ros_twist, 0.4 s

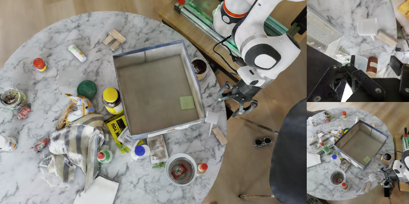R 363 245 133, 63 -5 -77, -19 96 -22, 71. Camera 752 231 1223, -20 -18 -96, -68 74 0

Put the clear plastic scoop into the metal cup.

twist: {linear: {x: -0.016, y: -0.031, z: -0.104}, angular: {x: 0.10, y: -0.19, z: 0.05}}
gripper: {position: 0.071}
